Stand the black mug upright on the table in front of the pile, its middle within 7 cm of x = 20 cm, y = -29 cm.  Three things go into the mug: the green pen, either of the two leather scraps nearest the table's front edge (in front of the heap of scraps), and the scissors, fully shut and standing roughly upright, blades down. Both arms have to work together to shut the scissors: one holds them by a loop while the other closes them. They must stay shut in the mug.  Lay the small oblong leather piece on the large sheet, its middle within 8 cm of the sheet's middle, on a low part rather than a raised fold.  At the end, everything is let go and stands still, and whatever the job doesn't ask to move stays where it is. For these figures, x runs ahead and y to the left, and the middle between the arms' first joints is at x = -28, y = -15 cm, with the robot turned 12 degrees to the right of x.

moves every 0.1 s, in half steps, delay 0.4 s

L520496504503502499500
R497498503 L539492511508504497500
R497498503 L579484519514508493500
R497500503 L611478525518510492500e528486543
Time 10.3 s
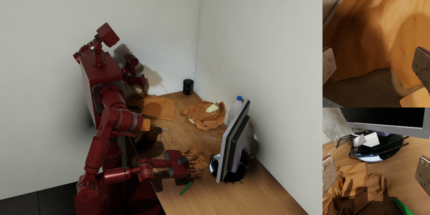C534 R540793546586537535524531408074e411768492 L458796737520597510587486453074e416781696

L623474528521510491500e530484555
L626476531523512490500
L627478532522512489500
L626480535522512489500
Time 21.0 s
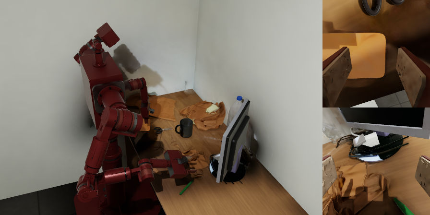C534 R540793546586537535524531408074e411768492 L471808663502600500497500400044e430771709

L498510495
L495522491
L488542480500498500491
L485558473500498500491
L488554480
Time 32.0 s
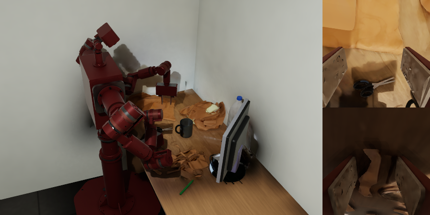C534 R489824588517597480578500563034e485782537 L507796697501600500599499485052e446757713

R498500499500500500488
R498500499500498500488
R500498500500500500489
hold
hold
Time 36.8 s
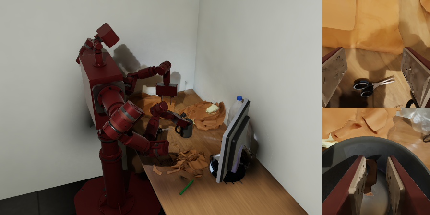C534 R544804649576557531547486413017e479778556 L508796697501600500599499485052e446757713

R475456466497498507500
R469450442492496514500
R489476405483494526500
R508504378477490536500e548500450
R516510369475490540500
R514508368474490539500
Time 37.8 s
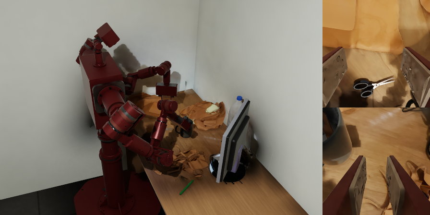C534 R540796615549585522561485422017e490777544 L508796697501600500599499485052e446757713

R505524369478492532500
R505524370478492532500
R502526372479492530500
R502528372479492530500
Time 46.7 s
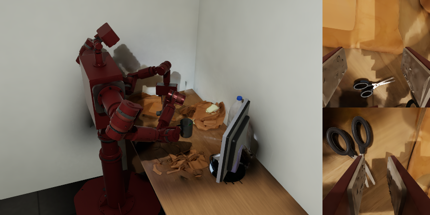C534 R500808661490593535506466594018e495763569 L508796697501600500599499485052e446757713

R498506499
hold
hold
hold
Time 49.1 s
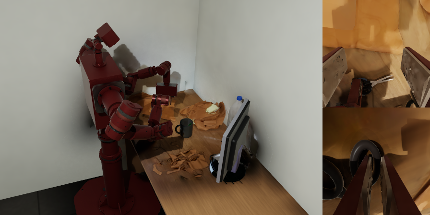C534 R491823667504595531488470595006e486764574 L508796697501600500599499485052e446757713

R499502497
R501502496
R501502496
R499502497
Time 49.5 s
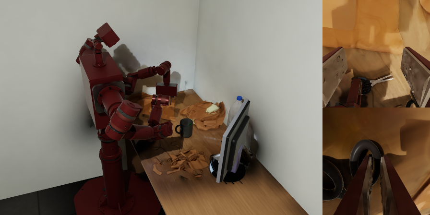C534 R490823667504595531488470594006e486765573 L508796697501600500599499485052e446757713

R499504497
R501504496
R500502496
hold
R501504498
R501502498
hold
R500504496
R500504496500500500514
R501502498500500500506
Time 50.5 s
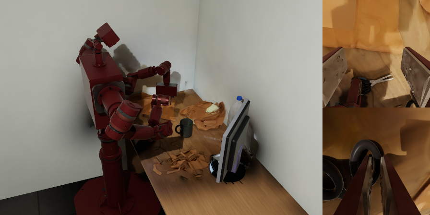C534 R490823667504595531488470595006e486765573 L508796697501600500599499485052e446757713

R501502498
R500500500
hold
hold
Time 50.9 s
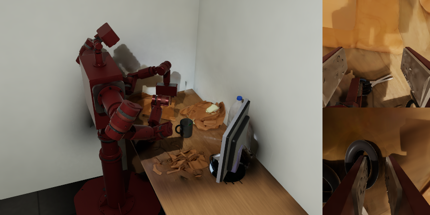C534 R490824666504595530488470595014e486765573 L508796697501600500599499485052e446757713

hold
R499502502
R499504502
hold
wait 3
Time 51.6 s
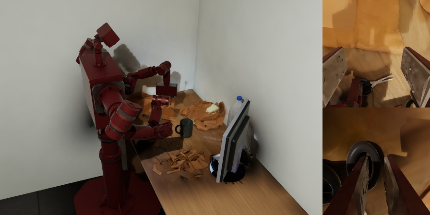C534 R490824666503595530488471595012e486765573 L508796697501600500599499485052e446757713

R499502502500502500488
R499502502500502500488
R497506497497500501491
R501498498500500500491
R500500500500500500492
hold
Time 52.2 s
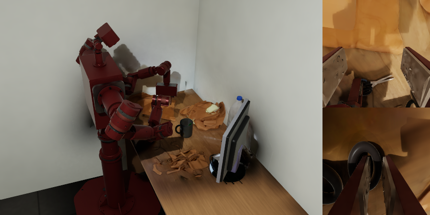C534 R491824666504595530489470595009e486765573 L508796697501600500599499485052e446757713

hold
hold
hold
R501492498 L503502488497506501500
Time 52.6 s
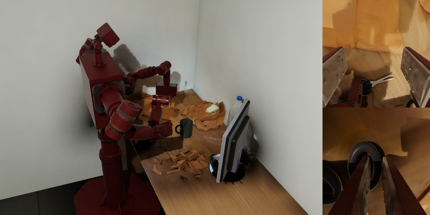C534 R491824666504595530488471595009e486765573 L508796697501600500599499485052e446756713

R501486498 L504506478495512502500
R502474494500488500492 L507510455491524505500
R506460491500474500492 L509514435487536506500
R510454485500452500492 L510516426485540505500e519476490
R513452479500434500492 L510516426485540505500e523470490
R515466478500432500492 L510512442488532504500
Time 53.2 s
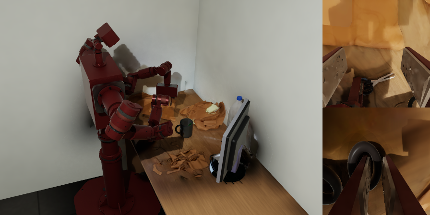C534 R490821665502596529484471595009e488764573 L508797692498600496597501475052e448755712

R515476478500432500492 L508510454490524503500
R512484481500446500492 L503506475495512502500
R510490487499460502492 L500500494
R506498491499480502492 Le505490515
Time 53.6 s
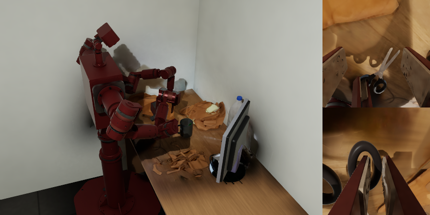C534 R492813662491595528449471581009e495760572 L510801678493599488587500450052e451751709

Le505490515
hold
hold
hold
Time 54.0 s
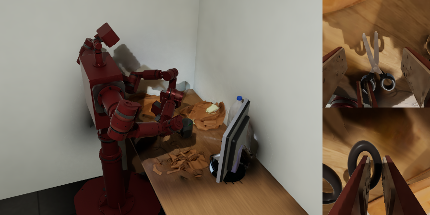C534 R495810658481595523423471556009e501755572 L511802673490598485582499443052e453749706

hold
hold
hold
hold
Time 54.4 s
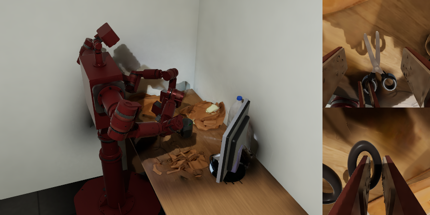C534 R495810658481595523423471556009e502755572 L511801673491598485582499443052e453748708

hold
L501510498
L501520496500498500500
L500536494
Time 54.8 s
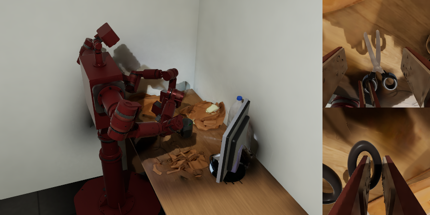C534 R495810658481595523423471556009e502755572 L511801673490598485582499443052e453748708

L499548493500496500500
L500540496e497504507
L499530497e499496513
L499516502
L499504502
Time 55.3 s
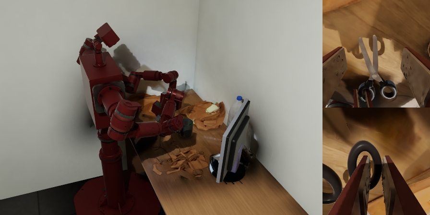C534 R495810658481595523423471556009e502755572 L512808672491598485584499445052e452749707

hold
hold
hold
L500500500500500500460
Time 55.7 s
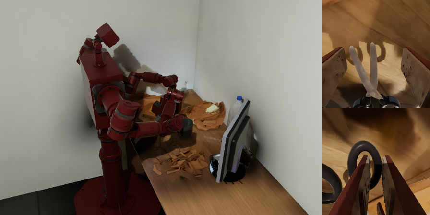C534 R495810658481595523423471556009e502755572 L511812672491598485584499445052e452750708

L500500500500500500460
L500500500500500500474
L500500500500500500485
L500500500500500500492
L500500500500500500492
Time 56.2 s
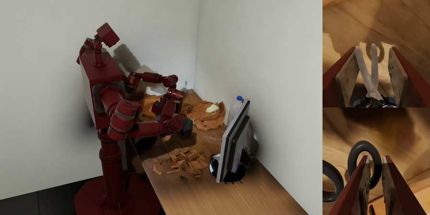C534 R495810658481595523423471557009e502755572 L511812672491598485584499445016e452750708

L500500500500500500492
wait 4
L500500500500500500514
hold
L500500500500500500491
L500500500500500500486
hold
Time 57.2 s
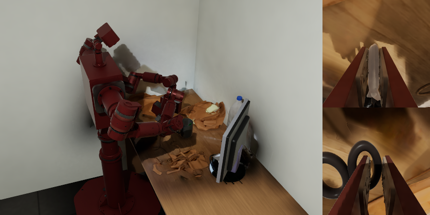C534 R495810658481595523423471556009e502755572 L511812672491598485584499445017e452750708

hold
hold
hold
L500500500500500500519
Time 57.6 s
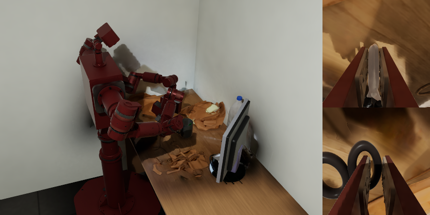C534 R495810658481595523423471557009e502755572 L511812672491598485584499445009e452750708

L500500500500500500519
hold
hold
hold
hold
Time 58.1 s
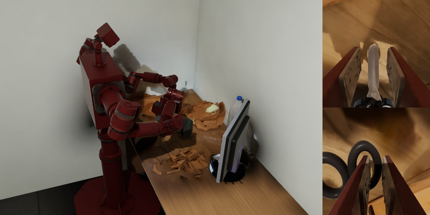C534 R495810658481595523423471557009e502755572 L511812672491598485584499445028e452750708

R500488500 L504464527506498500500
R500476500 L508430555513498501500
R509454506507522503492 L482438581535492499500
R517436511513542505492 L453456602554484500500
R530430516520566510492 L442466606559484502500
R539426520526588517492 L441466604559486502500
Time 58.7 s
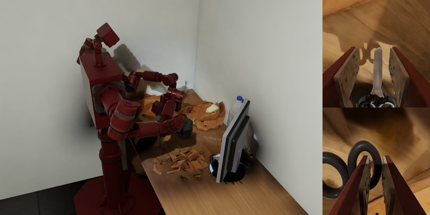C534 R495808658481595522423471556009e502756571 L512805678491599490584502446028e452748711

R545432516530590521492 L452470582548490500500
R547438512533588524492e461548469 L464478563535492499500
R551446507536584529492e452550470 L480490533517494500500
R553450502539582533492 L495498507
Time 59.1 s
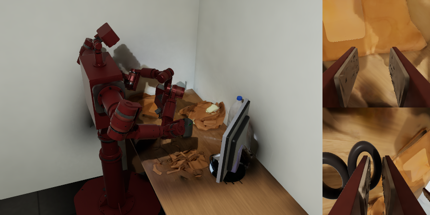C534 R499794661487591540454459579009e503758567 L502797697490596526589520460028e452747715

R556452494544580535492
R558458489546578536492 Le504490510
R561466481550574537492 Le504488510
R562468475553572539492e416538473
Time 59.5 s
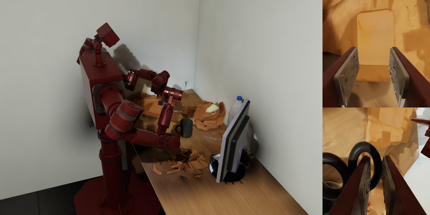C534 R512779663510573567529433569009e493769559 L496793708488589545591528470028e451748718

R561476466557568540492e409534468
R563478461563564536492
R561486449569560536492
R559490444573556533492
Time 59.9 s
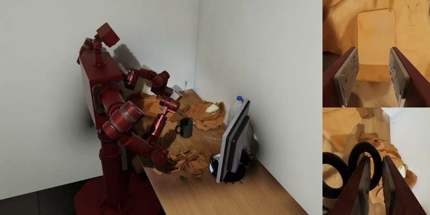C534 R525771660536551578575434509009e474779553 L496793708488588545591528470028e451748718

R545524453555540524492e428506471
R528554468535524516492e465508462
R513580484517512507492 Le503490508
R501598496 Le504490510
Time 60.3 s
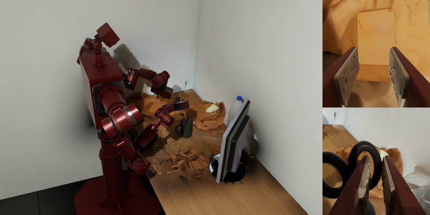C534 R538766651559526576579463451009e456783548 L496793708487589545591528470028e451748718

R498592499
R498578499
R501554498
R501532498
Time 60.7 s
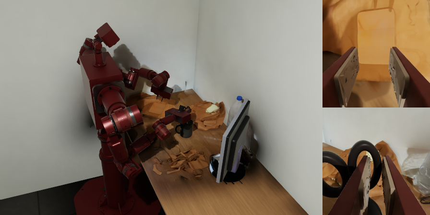C534 R543778646570514570572484432009e446785543 L496794708488589545591528470028e452747719

R500516500
hold
hold
hold
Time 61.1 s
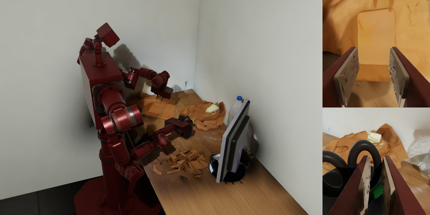C534 R543794646570515570572485432009e448786538 L496793708488589545591528470028e452746719

hold
R502512501
R502522501
R502518501
R500510500
R501504498500500500514
